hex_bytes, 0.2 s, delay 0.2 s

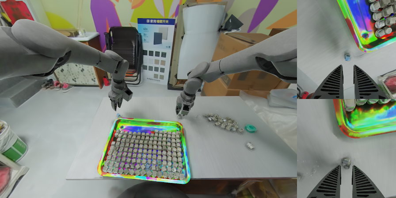R 227 610 597, 2 96 28, -97 -5 25, 33. L -215 555 599, -22 97 13, -52 0 -85, 32. Base. Camera 654, 0 63 78, 100 0 0

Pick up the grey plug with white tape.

7D781180780E7D67EFB73800800800800800800B99800800800
